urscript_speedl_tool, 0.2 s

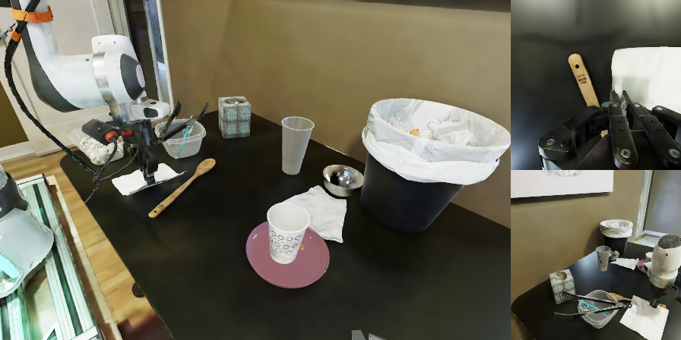R -262 441 584, 11 98 -14, -70 18 69, 9. Camera 501, 3 56 83, 100 -5 0

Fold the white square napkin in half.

speedl(in_tool([0.002, 0.016, -0.030, 0.44, 0.02, 0.03]), a=5)
rq_move(255)
